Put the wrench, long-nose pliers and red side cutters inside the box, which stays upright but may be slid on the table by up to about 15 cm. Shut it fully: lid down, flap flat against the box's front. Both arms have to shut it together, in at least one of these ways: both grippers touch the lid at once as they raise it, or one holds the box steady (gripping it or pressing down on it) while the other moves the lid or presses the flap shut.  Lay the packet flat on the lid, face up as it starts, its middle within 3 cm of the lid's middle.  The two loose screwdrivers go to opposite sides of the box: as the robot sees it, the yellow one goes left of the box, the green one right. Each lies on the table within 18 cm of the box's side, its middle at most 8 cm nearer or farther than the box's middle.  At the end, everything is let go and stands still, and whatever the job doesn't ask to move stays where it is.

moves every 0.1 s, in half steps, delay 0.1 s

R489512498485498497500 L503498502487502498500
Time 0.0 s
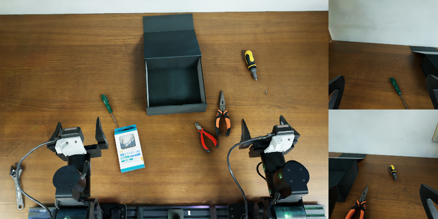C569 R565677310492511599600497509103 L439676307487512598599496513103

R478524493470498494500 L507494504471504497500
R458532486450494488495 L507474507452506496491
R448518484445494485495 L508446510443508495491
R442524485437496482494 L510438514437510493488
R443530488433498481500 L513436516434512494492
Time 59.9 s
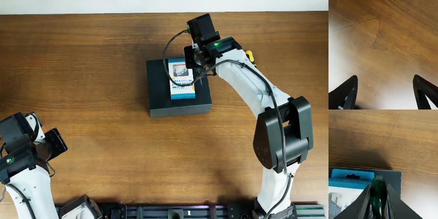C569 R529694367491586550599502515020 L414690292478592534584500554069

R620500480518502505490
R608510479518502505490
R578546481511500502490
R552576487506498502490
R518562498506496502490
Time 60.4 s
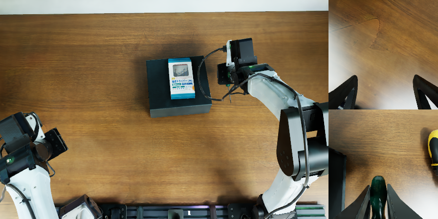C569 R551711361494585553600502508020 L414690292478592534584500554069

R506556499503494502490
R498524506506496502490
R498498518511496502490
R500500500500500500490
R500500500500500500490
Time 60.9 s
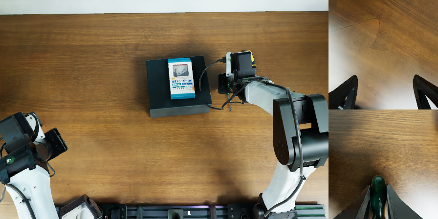C569 R552721361494585552600502509020 L414690292478592534584500554069

hold
R499496497
R501494496
R501492496
R501490496
R501488496
R501486496
R501484496
R501484496
R501484496
R501484496
R501484496
R501484496
R501484496
R501484496
R501484496
R501484496
R501484496
R501484496
R501484496
R501484496
R501484496
R501484496500500500522
R501484496500500500522
R499484494499500502517
R492484497
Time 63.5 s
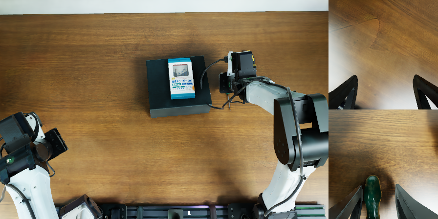C569 R554721360496586552600500507041 L414690292478592534584500554069

R492484497
R492484497
R491448499503496502500
R492412502508496503500
R500376507509496504500
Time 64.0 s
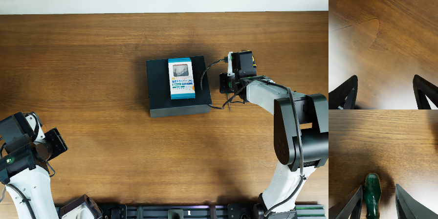C569 R554721357497588547600500507041 L414690292478592534584500554069

R508342527517494507500
R538362572524492507511
R576402602524492507511
R604438607521492502514
R607460602514488500509
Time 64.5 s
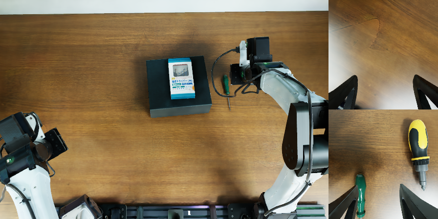C569 R566711365496589546600502506056 L414690292478592534584500554069

R580456585516486498509
R557438577521486497505
R523434555520486499500
R506438541519490501500
R500444529516492501500
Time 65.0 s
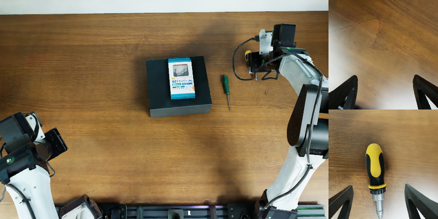C569 R578712374495588547600501510064 L414690292478592534584500554069

R501446527516494501500
R501446527516496501500
R502446526514496500500
R503450524514498500500
R503458517512498501500
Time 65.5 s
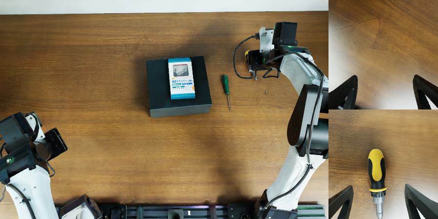C569 R578709376493587549599501512064 L414690292478592534584500554069

R502468508507500500500
R500470507507500500500
R500472507506500499500
R499478504
R499488502
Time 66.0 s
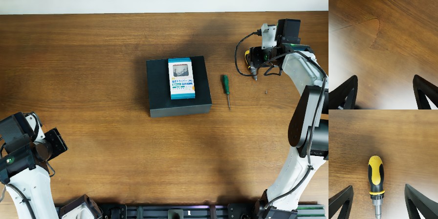C569 R579706377493585552599501512064 L414690292478592534584500554069

hold
R498504496
R498504496
R499504497
hold
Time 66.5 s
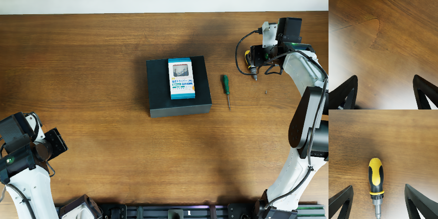C569 R579705377493585552599501512064 L414690292478592534584500554069

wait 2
R494530508500492500500
R488558518501484498500
R484580523500484500500
R482608517493488500500
R483606508489492502500
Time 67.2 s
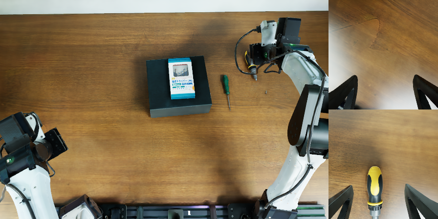C569 R578709382492583556599498517064 L414690292478592534584500554069

R485590504491494503500
R484566502493494503500
R485552497493496503500
R486546495492496502500
R485544494492496502500
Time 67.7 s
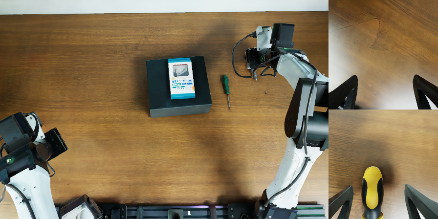C569 R578715382491583555598499518064 L414690292478592534584500554069

R486544495492496502493
R486544495492496502493
R486544495492496502500
R487538494493496503500
R491520496
R496506499
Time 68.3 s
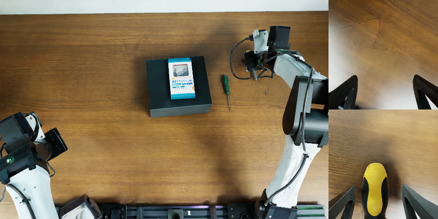C569 R577721382490585551598500519058 L414690292478592534584500554069

R497502501500500500460
R498502499500500500460
R500502500500500500464
R504502498500502500470
R504502498500502500470
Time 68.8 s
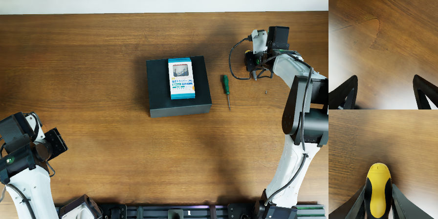C569 R576721382489585552598501520031 L414690292478592534584500554069

R504502498500502500470
R504502498
R502502497
R504502498
R504502498
R502502497
R502502497
R502502497
R502502497
R502502497
R504502498
hold
R494450501506498499490
R487398505510494500490
R449374490510486500490
R411352488517478500490
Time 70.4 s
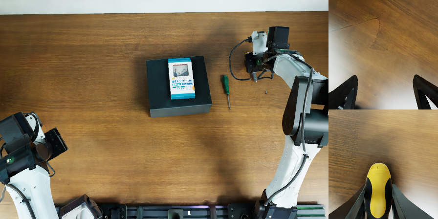C569 R575719378488587547598502520031 L414690292478592534584500554070

R374342487523468501490
R355358475519464503490
R352368472517464504490
R353368475518464505490
R350368476520464506490
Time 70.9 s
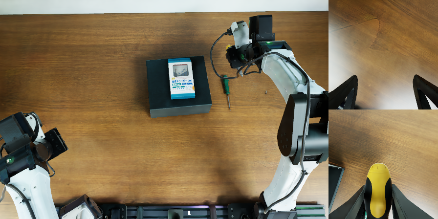C569 R548699372478585548592501540031 L414690292478592534584500554070

R346358481525464510490
R343362476525462510490
R340374472522462510490
R338408468516462508490
R338436468512462508490
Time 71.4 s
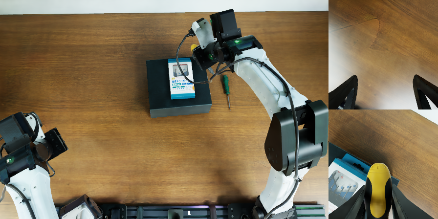C569 R517686366465582545579500561031 L414690292478592534584500554070

R337450467509462508490
R335466466507460507490
R336478461507460507490
R334476460510460507490
R338486461510460507490
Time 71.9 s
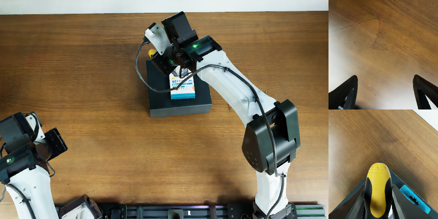C569 R484683358453580538562499578031 L414690292478592534584500554070

R343498461509462504490
R365528467506466502490
R383550474504470501490
R411570485501476498490
R428578495500482500490
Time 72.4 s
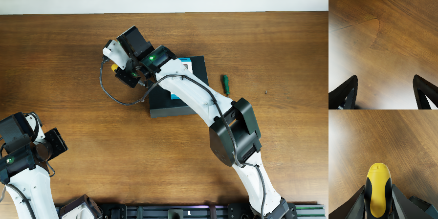C569 R459695351449581528546498589031 L414690292478592534584500554070

R451580501498488499490
R466580501498490499490
R475566498497492501490
R482554495497492501490
R485540490497492501490
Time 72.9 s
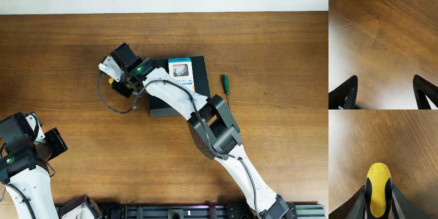C569 R456716352452585524544500590031 L414690292478592534584500554070

R489536488497492501490
R490524486497492501490
R490514486499492502490
R486504488499492502490
R486500488501492503490
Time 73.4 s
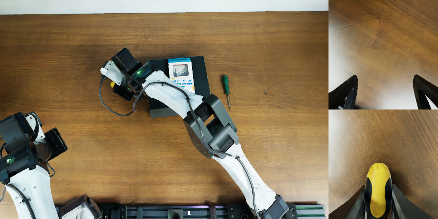C569 R456721352453585523544500590031 L414690292478591534584500554070

R486496488501492503490
R486496488501492503490
R488496489499494502490
R490496493
R494496498
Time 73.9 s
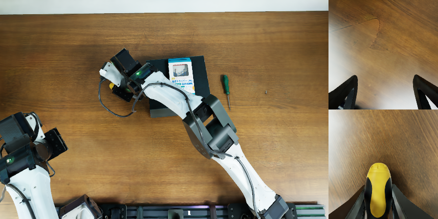C569 R455721350452585521541501591031 L414690292478591534584500554070

R496496502
R496496502
R496496502
R498496503
R499496502
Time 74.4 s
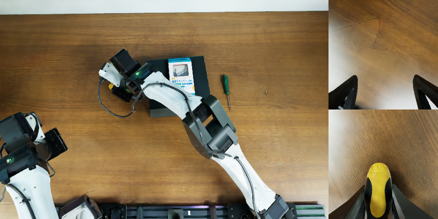C569 R454721350452585521541501591031 L414690292478591534584500554070

hold
R499496502
R499496502
R499496502
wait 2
R500498500502500501522
R502498501502500501522
R502500501500500500519
hold
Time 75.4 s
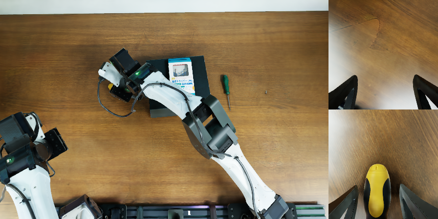C569 R454720350451585521541501591052 L414690292478591534584500554070

hold
hold
R502450497502498504500
R502400494506498506500
R536366497507510504500
R565334508508522506500
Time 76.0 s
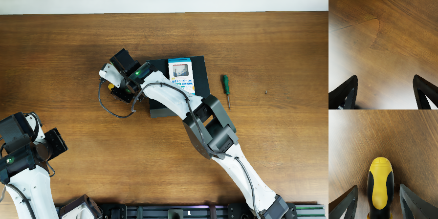C569 R456717348453586519541502591052 L414690292478591534584500554070

R596328505508532503500
R615348501504538501500
R636380495501542496507
R643398485499542494507
R647416472500542493506
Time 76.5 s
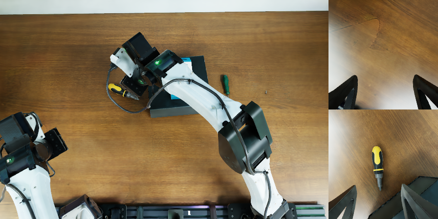C569 R474688343456586526555503583059 L414690292478591534584500554070

R650426464500542493500
R652446453502542494500
R653466449502544494500
R649494444502542494506
R644510445503542495506
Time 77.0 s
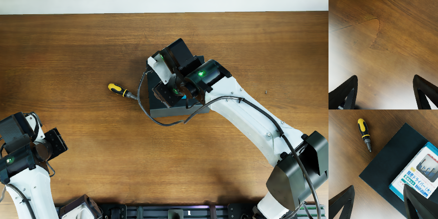C569 R502679330466588532572503569064 L414690292478591534584500554070

R632538440500538493505
R625558437497534491500
R597560450495526489500
R576552462494520491500
R546528485499514494500
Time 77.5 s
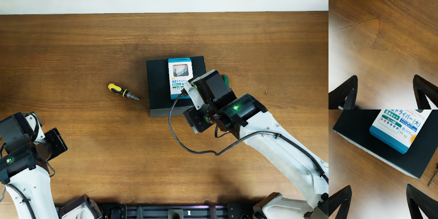C569 R522689316475591532582502558068 L414690292478591534584500554070

R533510498502512497500
R523500506506510499500
R522498507507510497500
R523498506505510496500
R522498507505508496500
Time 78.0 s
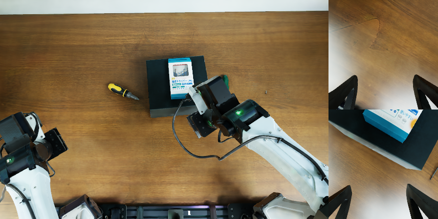C569 R523691315476592532583502556068 L414690292478591534584500554070

R518498505504508498500
R512500503
R506500502
hold
hold
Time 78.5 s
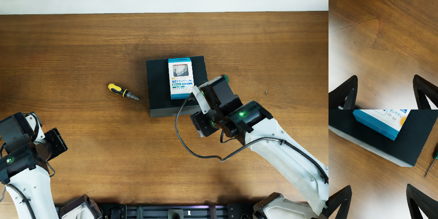C569 R526691315478591535585500553068 L414690292478591534584500554070

hold
hold
hold
hold
hold
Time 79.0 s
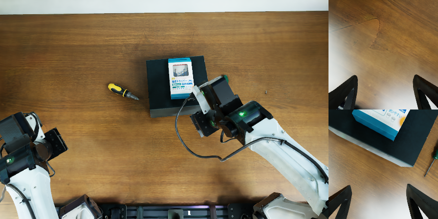C569 R526691315478591535585500553068 L414690292478591534584500554070

hold
hold
hold
hold
hold
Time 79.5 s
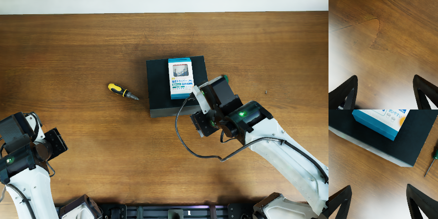C569 R526691315478591535585500553068 L414690292478591534584500554070

hold
hold
